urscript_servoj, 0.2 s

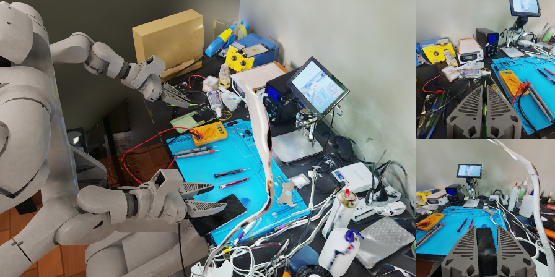R joints -148 -27 -8 -159 14 -26 -22, 354 -149 108, 89 13 -44, 14 -99 0, 59. L joints 135 30 -30 -150 -43 52 1, 405 300 71, 77 -15 -62, -20 -98 -1, 10. Camera 142 -705 920, 23 67 -70, 95 -33 0
servoj([-2.5882, -0.4683, -0.1384, -2.7679, 0.2402, -0.4585, -0.3903]) # right
rq_move(130) # right
servoj([2.3475, 0.5207, -0.5286, -2.6213, -0.7577, 0.9054, 0.0250]) # left
rq_move(234) # left

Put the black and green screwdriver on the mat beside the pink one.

rq_move(127) # right
servoj([2.2321, 0.4812, -0.3892, -2.6826, -0.7846, 1.0156, 0.2047]) # left
rq_move(244) # left
